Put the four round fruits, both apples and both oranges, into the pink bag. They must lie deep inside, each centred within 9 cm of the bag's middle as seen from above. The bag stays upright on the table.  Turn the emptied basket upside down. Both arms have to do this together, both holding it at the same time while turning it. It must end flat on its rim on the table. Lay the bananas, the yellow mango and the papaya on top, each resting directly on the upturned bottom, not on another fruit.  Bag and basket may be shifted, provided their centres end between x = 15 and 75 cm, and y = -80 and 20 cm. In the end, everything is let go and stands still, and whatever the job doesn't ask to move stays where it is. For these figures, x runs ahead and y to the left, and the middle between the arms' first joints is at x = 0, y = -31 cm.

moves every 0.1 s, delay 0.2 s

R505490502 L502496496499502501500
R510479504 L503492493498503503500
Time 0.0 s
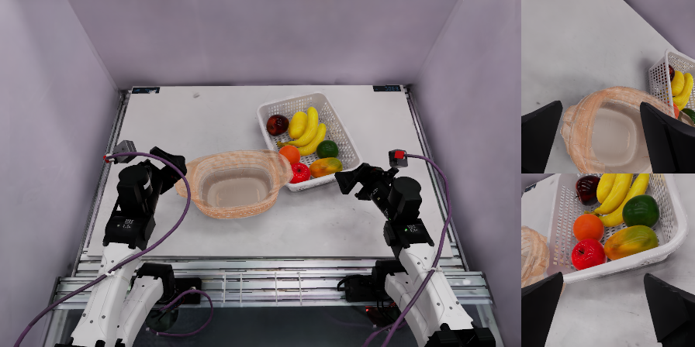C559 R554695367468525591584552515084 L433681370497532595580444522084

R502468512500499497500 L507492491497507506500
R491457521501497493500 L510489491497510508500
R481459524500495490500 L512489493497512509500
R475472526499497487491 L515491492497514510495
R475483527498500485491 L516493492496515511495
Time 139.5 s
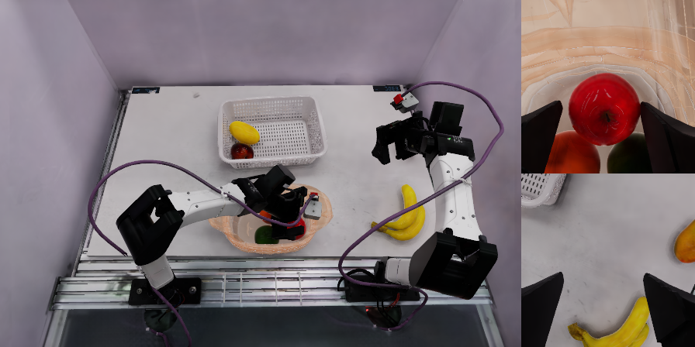C559 R580685382470566569592501538083 L518722337569571487483499401084

L496484498
L497485499
L497486499
L498486500
L499487500
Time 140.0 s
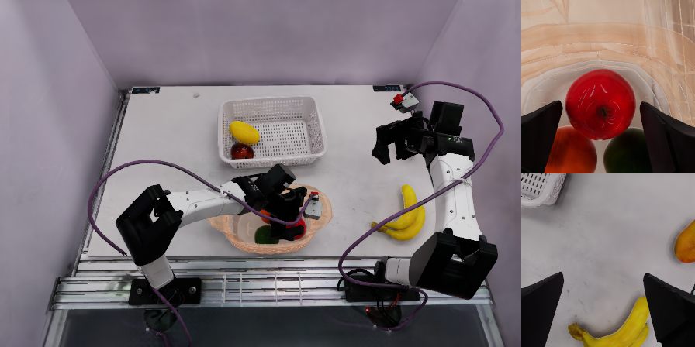C559 R580685382470566569592501538083 L517721336567573486483496401084

L500491500
L499497500
L498502499
L499503500
L500502500
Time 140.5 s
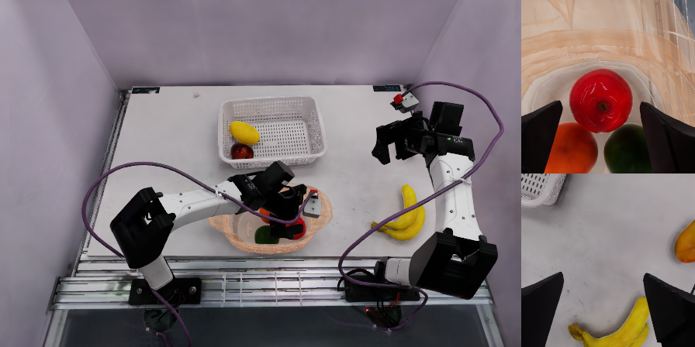C559 R580685382470566569592501538083 L517717336569571487483498401084

hold
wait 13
R489502503499499501500 L502491501
R479504506498498502500 L504480502
R466507509496497502500 L502466503
R461509512495498503500 L497458502
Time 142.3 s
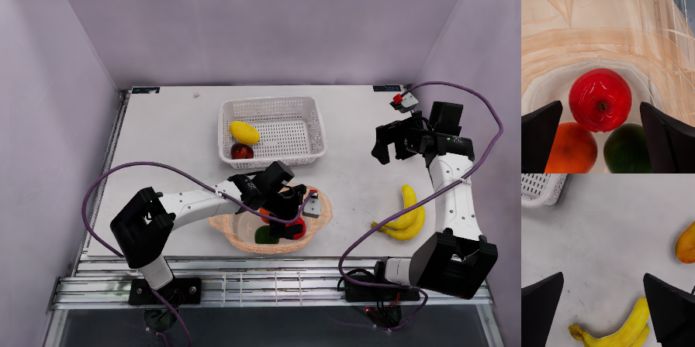C559 R578685382469566569592502540083 L517716336569571486483498402084

R463509514495500503500 L491459499
R464507516496501503500 L479461500499494502500
R464504518497502502500 L471459502499490501500
R462502520498501502500 L466457504500486500500
R473497519 L473465504501487500500
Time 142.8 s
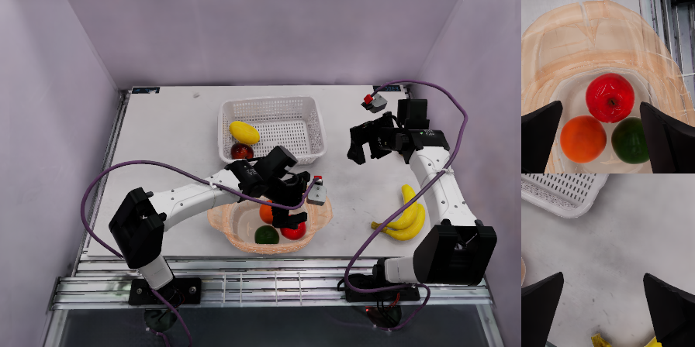C559 R561690384461571559588509546083 L518703339570571488484499401084

R473497519500503502500 L470473508501485501500
R471497519499503503500 L464480512500484502500
R462499521498501503500 L456481517500481502500
R470498518 L462485513500484502500
R470499517499501502500 L461491510500485503500
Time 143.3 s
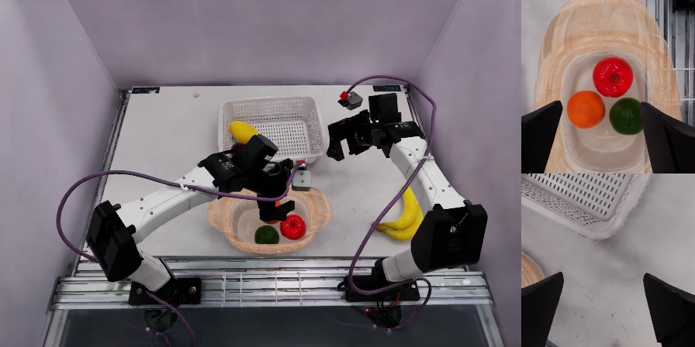C559 R547693388458573554586514548083 L508691342573568498498499400084

R469499517499501503500 L459499509499484504500
R461499520499500503500 L452503513498482504500
R469500517 L460503510499485504500
R469500517499501503500 L460501510500485503500
R467499517499501503500 L460503510499485503500
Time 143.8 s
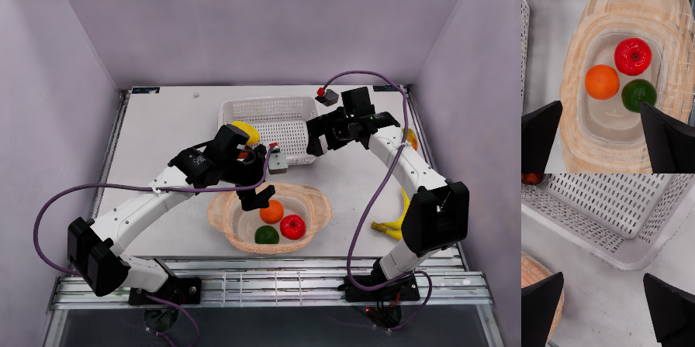C559 R533696392454575548584519551083 L495686349573567512516500401084

R459499520498500504500 L453506514499482503500
R467500516499500503500 L461506510499485503500
R468502515498501503500 L463505508499486502500
R467501515498501503500 L462505509499486502500
R459500518498500504500 L454506513498483502500
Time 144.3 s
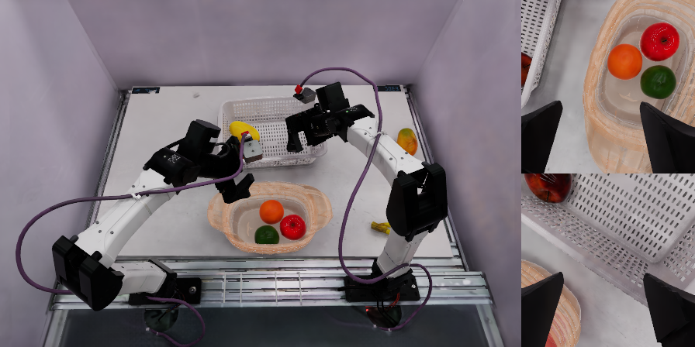C559 R520699396450576542581524553083 L482685355570567525533501406084

R467501513498500503500 L464506508498487502500
R468504511496500502500 L465505506498488501500
R467503512496500502500 L465506505498488501500
R459503514495499503500 L457506509498485501500
R468505508495499502500 L467505505499489501500
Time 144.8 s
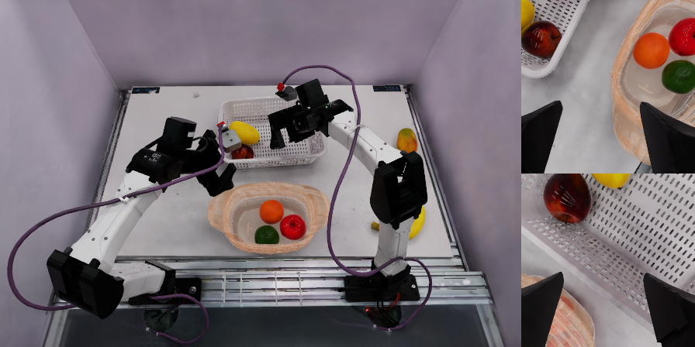C559 R507701401447575538579529554083 L469684362565566537550500413084

R468508504493498502500 L469505504499490500500
R468507504493498502500 L469505504499490500500
R460505508493498503500 L460505509499487500500
R467505503494498503500 L470504505499490500500
R471507499493498502500 L471504505499491500500
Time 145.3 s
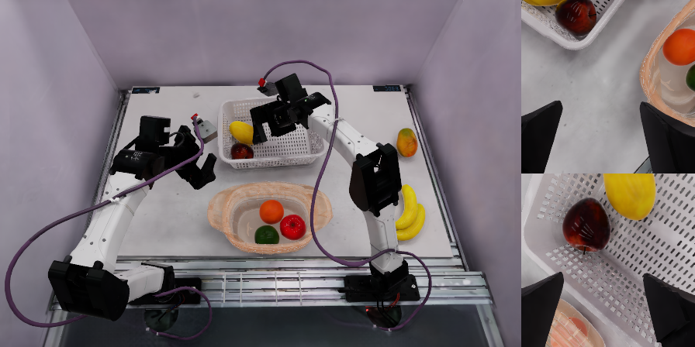C559 R493703406443575534577533555083 L455684368557566549565500424084

R475507499492498502500 L470504507499490500500
R471504504493498502500 L461504511499487499500
R478505501494498502500 L470504508499490500500
R490507493493499500500 L472503510499490499500
R500506488493500499500 L473501512500491499500
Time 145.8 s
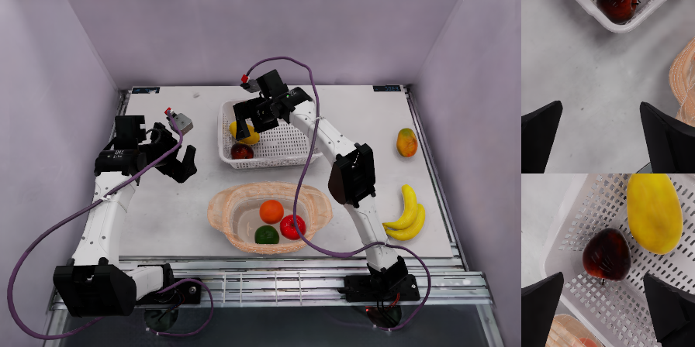C559 R480704411439573530574538556083 L441685373548566558577500437084

R502499493496500500500 L469499514501489499500
R501498496 L470496515502489500500
R501498496 L477493514503492500500
R501498497 L482492513503493500500
R500497499 L484493511503494500500
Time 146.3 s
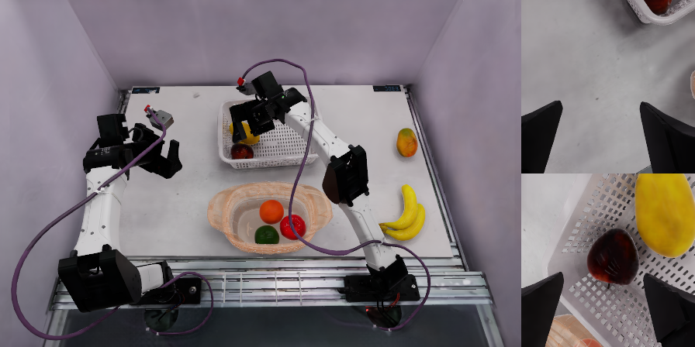C559 R478707409439575526573540555083 L430687377540567562585497448084

R500497499 L487495509502495500500
R500497500 L489495508502495500500
R500497501 L490494508502495500500
R500497502 L490494508502495500500
R500497502 L490494508502495500500
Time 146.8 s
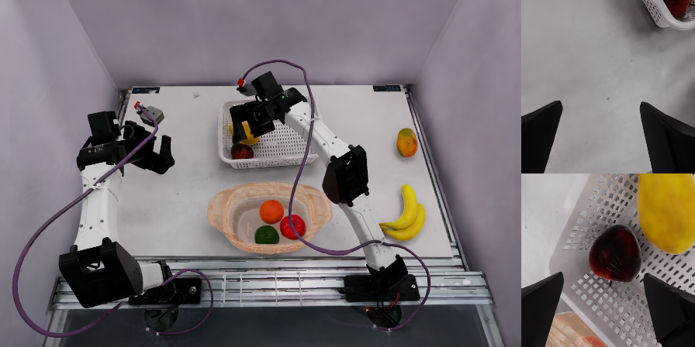C559 R478707408439576525573541554083 L424687380537566565588498453084

R500497502 L491494507502496500500
R500497502 L493495506502497500500
R500498501 L496495504502497500500
L498495504
L499495503
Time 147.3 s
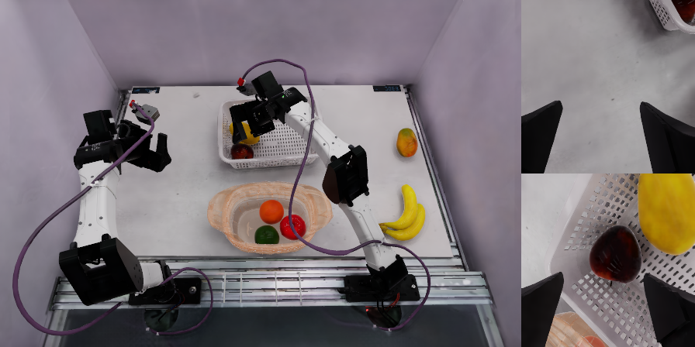C559 R478706408439575525573541555083 L422686381535566567590497456084

L499495503
L499496502
L499496502
L499497501
L499497501
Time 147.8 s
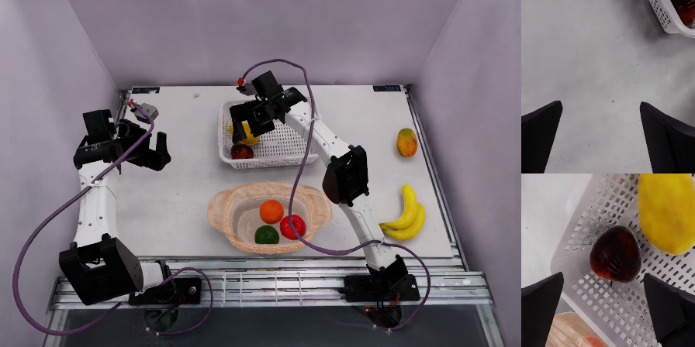C559 R478706408439575525573541555083 L421686382534565568590497457084

hold
hold
hold
hold
hold
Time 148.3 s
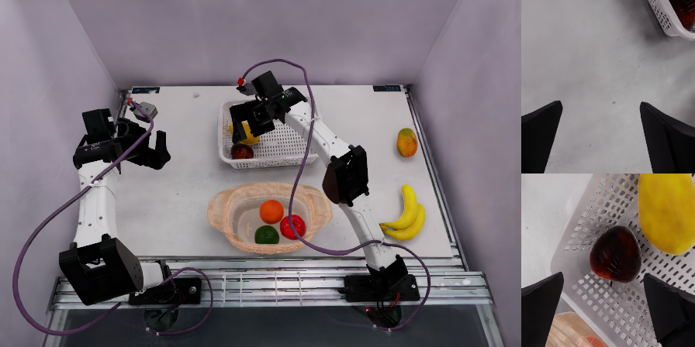C559 R478706408439575525573541555083 L421685382534565569591498458084

hold
hold
R500498501
R500497501
R500498501
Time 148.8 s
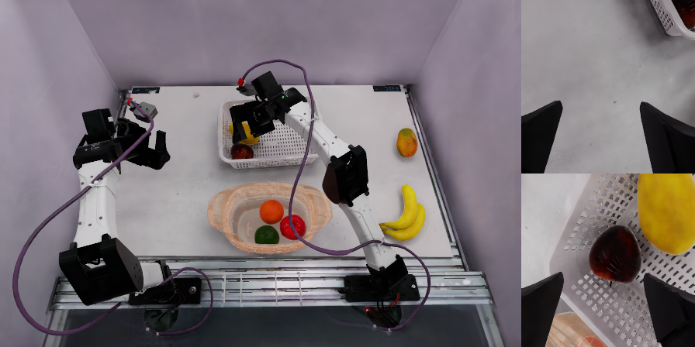C559 R478707408439576525573541554083 L421685382533565569591498458084

R500505500500501500500
R499513500
R498525497499502499500
R497529497
R493528497501502500500
R490524499503502501500
R486518500505502501500
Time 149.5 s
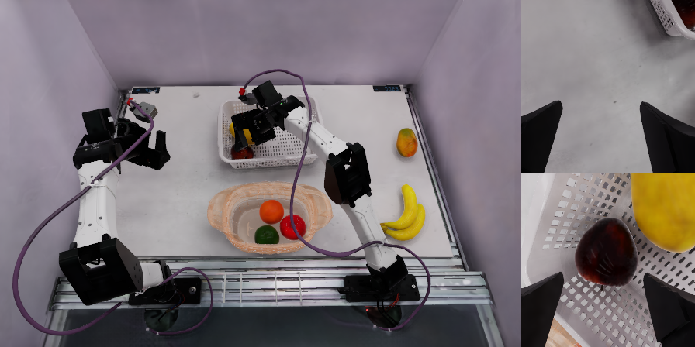C559 R479717406441578522575542552083 L421685382533565569591498458084

R485516499505501501500
R487513498504501500500
R490515499503501500500
R492514499
R492512500
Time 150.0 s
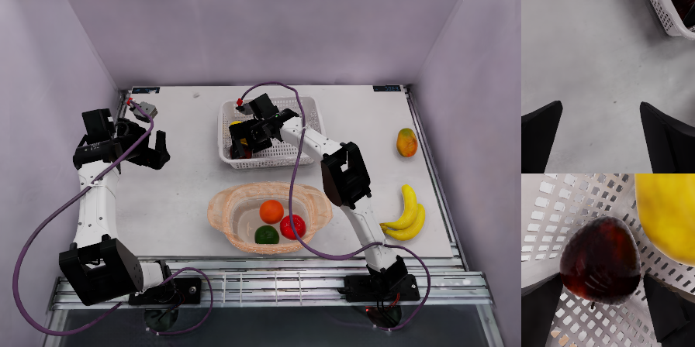C559 R476725405440577523574542552083 L421685382533565569591498458084

R494510500
R495509499
R495511498
R495513498
R495513498499501497460
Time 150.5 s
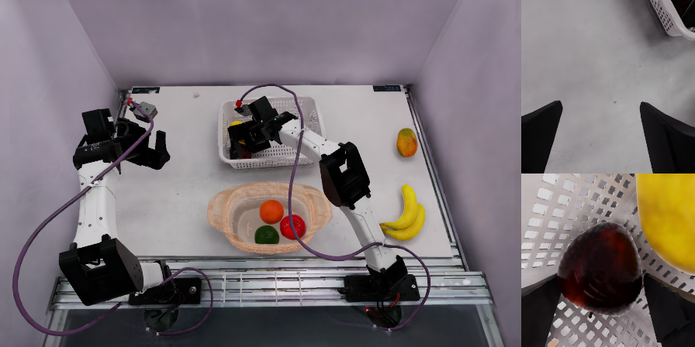C559 R475726405439576525574542553083 L421685382533565569591498458084

R495513498499501497460
R496513497499501497460
R497513498499501497460
R497513498499500497460
R497513498499500497460
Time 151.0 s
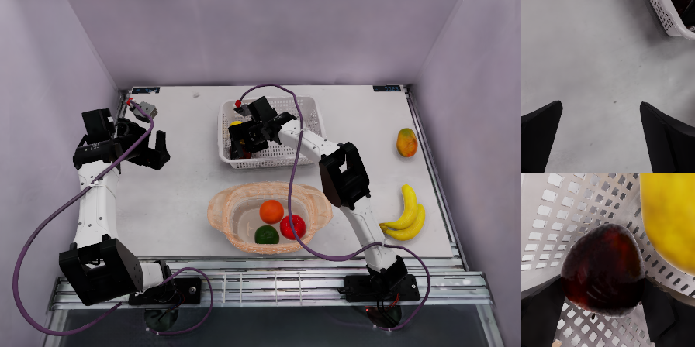C559 R474726405439575525574542553073 L421685382533565569591498458084

R496504503499500497490
R496495508
R500488507498500498490
R506482504498500498490
R510483498497500498490
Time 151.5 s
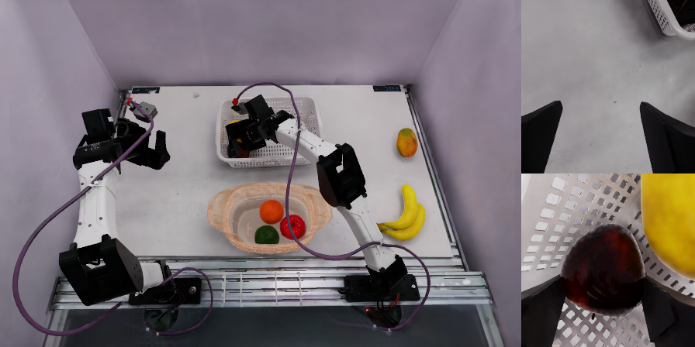C559 R472725407440575527575540553072 L421685382533565569591498458084

R512486497497500498490
R512494497497500498490
R511496498
R509495501
R508494502
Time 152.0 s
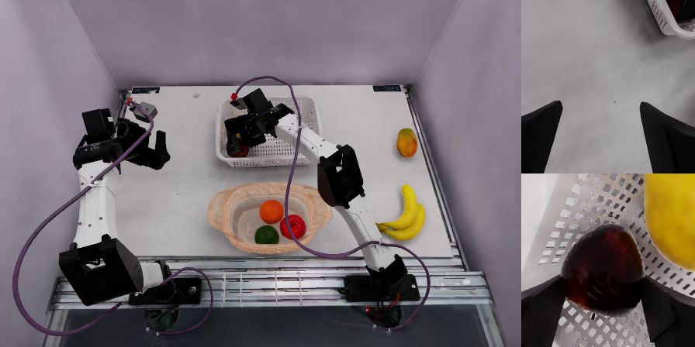C559 R472721407441577526575540552072 L421685382533565569591498458084

R508494502
R506493502
R503493501
R502492501
R499492500
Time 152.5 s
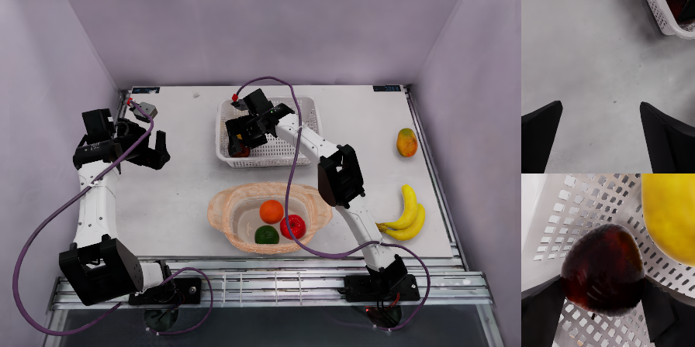C559 R473721407442578524576540551072 L421685382533565569591498458084

R498492500
R497492499
R497492499
R497493499
R498493499
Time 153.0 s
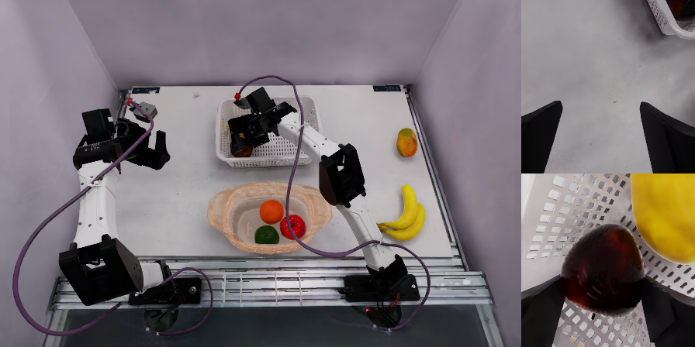C559 R475721408442578525576540551072 L421685382533565569591498458084

R498495499
R498497499
hold
R499503499
R499504499
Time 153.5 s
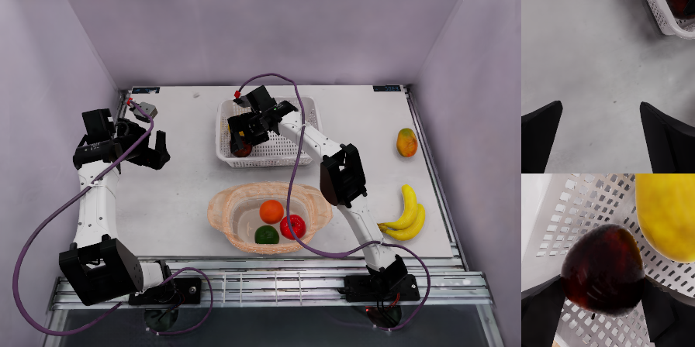C559 R475719408441577525575540552072 L421685382533565569591498458084

R499503499
R499503499
R499503499
R500503500
R500503500
R500503501
R500503501
R499499504503500502490
R498496507505500505490
R502475511509500508490
R507451514512500510490
R508425514517496510490
R507411512521492509490
R509412504523488505490
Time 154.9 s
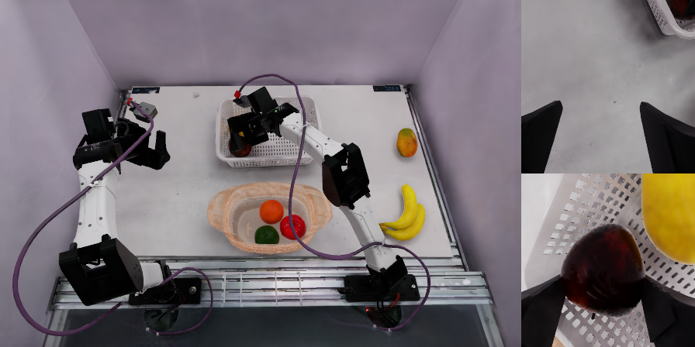C559 R474715407438573528573541555072 L421685382533565569591498458084

R510417495522486502490
R515436472516485495490
R515450452511483490490
R513473442506484487490
R509491440502485485490
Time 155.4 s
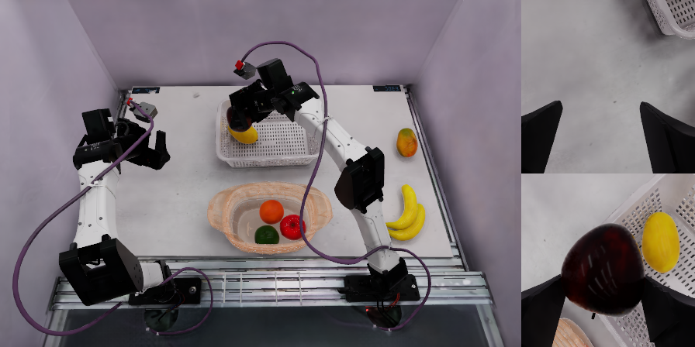C559 R477683408429560537562528573072 L421685382533565569591498458084

R509508445499488484490
R511519462497493485490
R513526466497494484490
R514526465498494484490
R513523458498492484490
